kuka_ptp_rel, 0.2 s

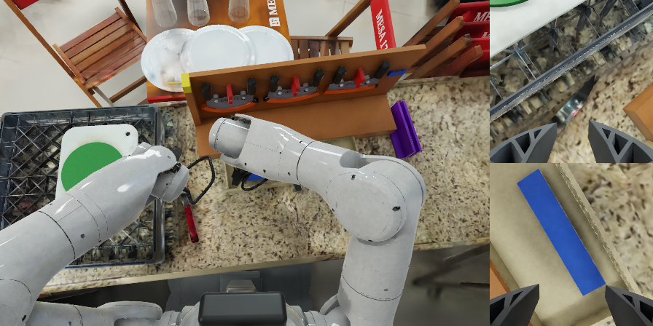R joints 40 -88 -49 -93 -62 -59 -13, 398 -15 110, 4 -13 -99, -92 39 -9, 49. L joints -78 -67 69 -127 129 -17 48, 348 199 187, 24 17 -96, 86 -49 12, 34. Camera 137 4 974, 30 -1 -95, 0 -100 1

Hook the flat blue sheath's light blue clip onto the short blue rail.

R: PTP_REL {A1 0.37, A2 -9.28, A3 -1.69, A4 5.74, A5 -24.18, A6 3.90, A7 -25.45}
R: GRIP(50.3)
L: PTP_REL {A1 1.50, A2 1.85, A3 2.13, A4 3.54, A5 8.39, A6 17.73, A7 6.43}
L: GRIP(36.4)
